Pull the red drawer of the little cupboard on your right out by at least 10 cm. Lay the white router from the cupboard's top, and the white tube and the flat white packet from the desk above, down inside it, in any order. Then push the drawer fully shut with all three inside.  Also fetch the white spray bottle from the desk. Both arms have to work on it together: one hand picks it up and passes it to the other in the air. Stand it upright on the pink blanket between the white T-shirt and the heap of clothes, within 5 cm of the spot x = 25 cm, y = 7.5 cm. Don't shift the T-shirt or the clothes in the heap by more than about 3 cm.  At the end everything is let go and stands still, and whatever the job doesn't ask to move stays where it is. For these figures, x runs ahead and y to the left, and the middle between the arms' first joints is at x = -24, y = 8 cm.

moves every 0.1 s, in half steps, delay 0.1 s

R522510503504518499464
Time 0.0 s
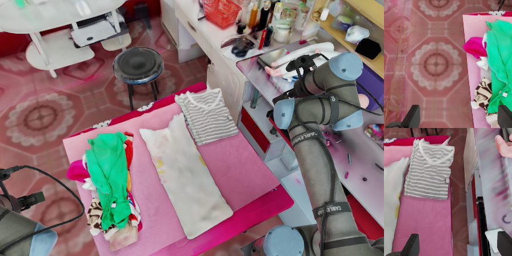C554 R579703428478587544589500545087 L379701330479587543591501542088

R545520508509536498464
R578532510513562497466
R591538513517574497481
R601542513519584498500
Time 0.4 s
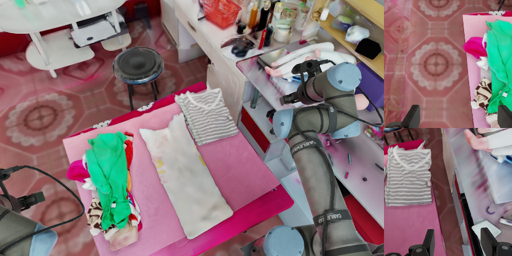C554 R590708429496584554599496514052 L379701330479587543591501542088

R601542513519582498500
R601542513517582497500
R602542512519582498500
R601544513519582496500
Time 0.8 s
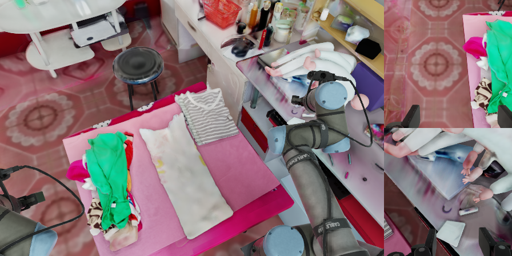C554 R612717432531576556589496455052 L379701330479587543591501542088

R601544515517580496500
R599546523516574493500
R598548529514570491500
R582540528510554492500
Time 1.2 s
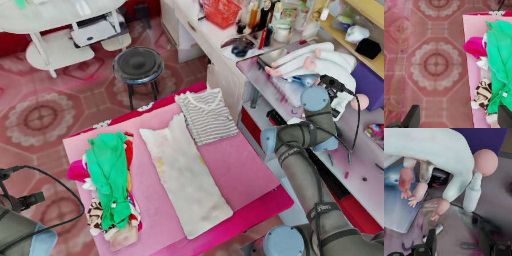C554 R630725436558569542559499420052 L379701330479587543591501542088

R562530524508540493500
R532514513503518497500
R513506507502508498500
hold
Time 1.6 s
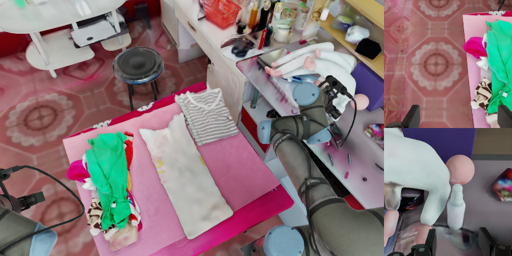C554 R636728439565567536549499413052 L379701330479587543591501542088

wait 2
R512504503505484495500
R522512503510470490500
R538522502514450483500
R546526504519442479500
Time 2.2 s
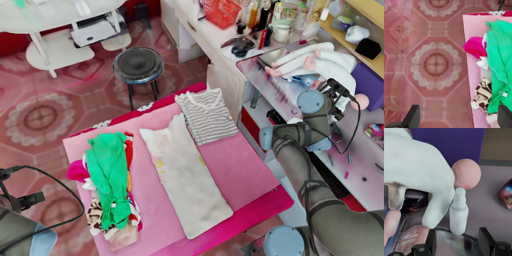C554 R639730439561561550562502422052 L379701330479587543591501542088

R547528510516448481500
R541528517514458484500
R535524528506478491500
R532524531501490494500
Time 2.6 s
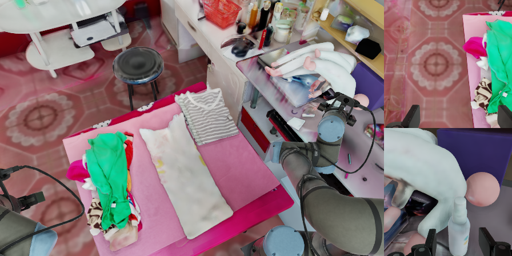C554 R647735442550550571582500443052 L379701330479587543591501542088

R522516531
R517512526
R509506514
R505504505
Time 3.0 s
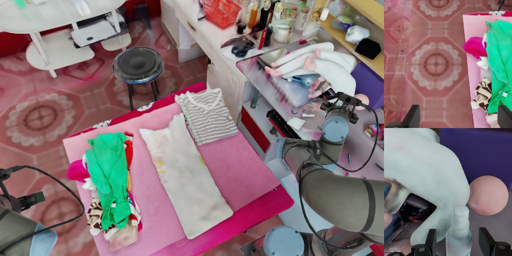C554 R650737447550550571582499443052 L379701330479587543591501542088

hold
hold
R500500500500500500460
R500500500500500500460
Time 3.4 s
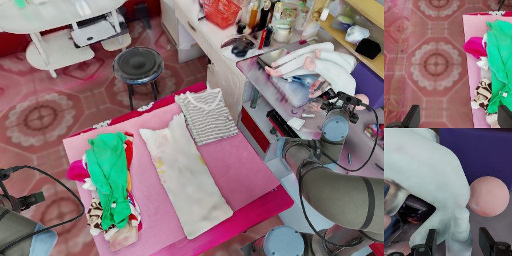C554 R651737447550550571582499443050 L379701330479587543591501542088

R500500500500500500460
R500500500500500500465
R500500500500500500470
R500500500500500500470
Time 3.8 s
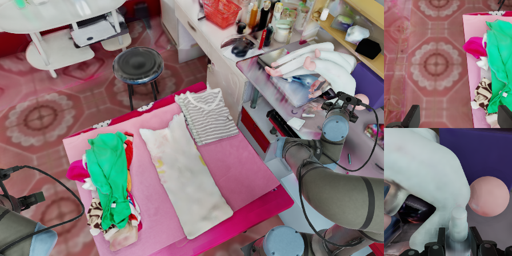C554 R651737447550550571582499443030 L379701330479587543591501542088

R500500500500500500470
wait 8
R497480497
R493460496
R479434491502502502490
R468428489502504502490
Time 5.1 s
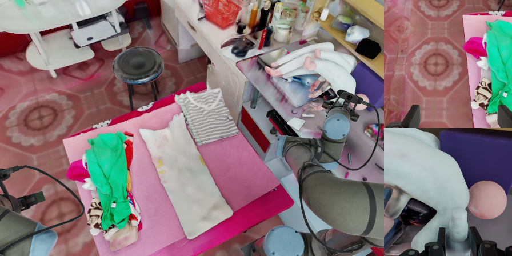C554 R648730446550550570582500442030 L379701330479587543591501542088

R428452474503514505490
R395480465505524505490
R368504456507530508490
R369504454507530508490
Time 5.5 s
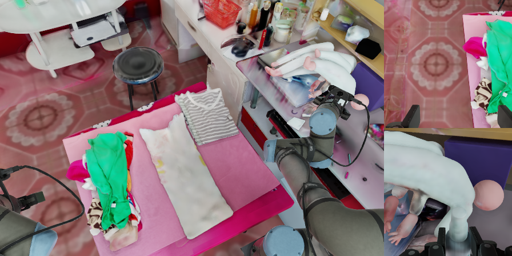C554 R633726441557551565574503433030 L379701330479587543591501542088

R367508453504530509490
R367506453504530509490
R372508456504530509490
R414502469505520505490
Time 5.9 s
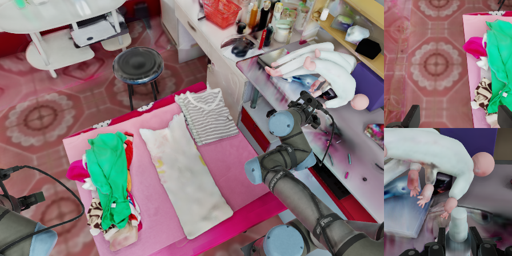C554 R606729431566553553558509419030 L379701330479587543591501542088

R413502469505520505490
R405514467507524508490
R377522462510530510490
R404554469513530515490
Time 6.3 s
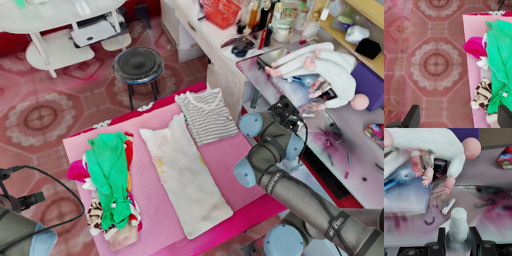C554 R591731426571554545546514412030 L379701330479587543591501542088

R423574475519528518490
R452610488524528521490
R466626495528528522490
R480640500530528523490
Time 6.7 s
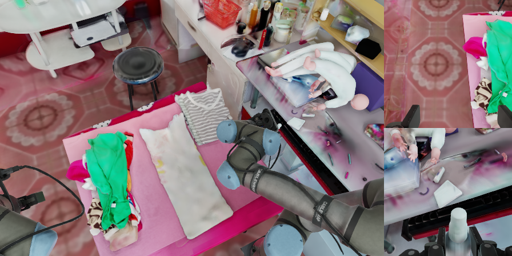C554 R580749423572557540527531409030 L379701330479587543591501542088

R482640500529528525490
R491634502526524522490
R503626507524522520490
R524610513520516512490
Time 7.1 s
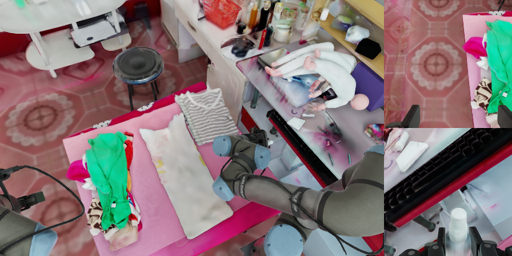C554 R579776424570560539505551414030 L379701330479587543591501542088

R537600520516514510490
R539574519509508506490
R534556515505506503490
R517526508
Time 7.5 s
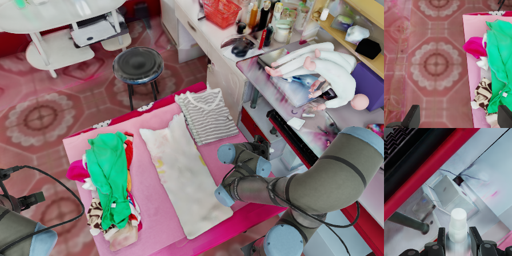C554 R584788427569561539498556417030 L379701330479587543591501542088

R507512504
hold
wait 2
R514510509498506498490
R531522517495514497490
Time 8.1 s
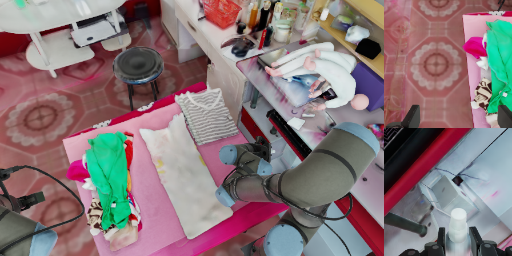C554 R586790427570560538497556417030 L379701330479587543591501542088

R551540527491522494490
R561550529489524494490
R565556530489526494490
R565554530491526494490
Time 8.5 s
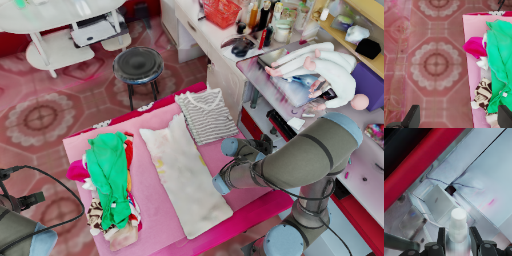C554 R596799432577559524487551415030 L379701330479587543591501542088

R562548527499528496490
R560540525505530497490
R557530522520532500490
R553524521533534501490
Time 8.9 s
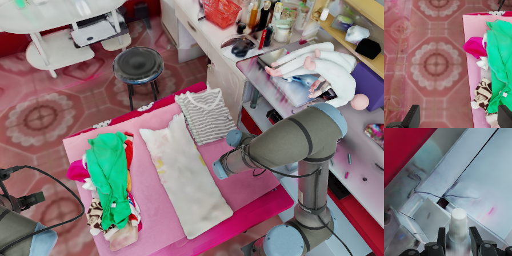C554 R609807438581557510470556423030 L379701330479587543591501542088

R549520521551534499490
R545518520560536496490
R549516521562528499490
R555516522557522500490
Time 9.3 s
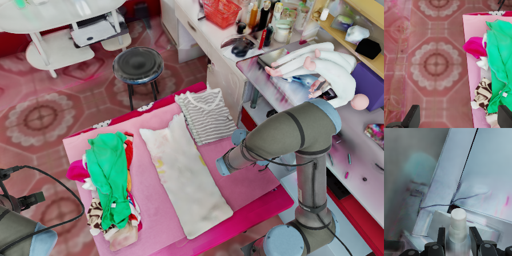C554 R616810441584553512459577451030 L379701330479587543591501542088

R562520527550508507490
R564522528543500509490
R555528530532486515490
R544532532527480518490
